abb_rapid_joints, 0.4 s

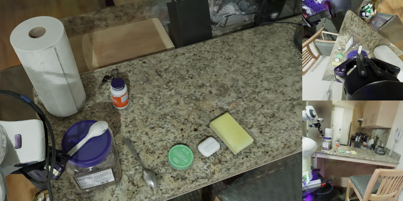R joints 14 -40 35 -143 -2 122 60, 314 291 194, 43 -13 -89, 28 96 0, 10. Camera 146 -3 784, 53 25 -81, 41 -91 -1
MoveAbsJ [14.3,-40.5,34.6,-142.8,-1.6,122.2,60.0], vmax, fine, tool0;
g_MoveTo 10.0;

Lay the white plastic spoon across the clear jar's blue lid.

MoveAbsJ [14.4,-41.0,33.9,-140.7,-1.6,119.8,59.3], vmax, fine, tool0;
g_MoveTo 69.9;
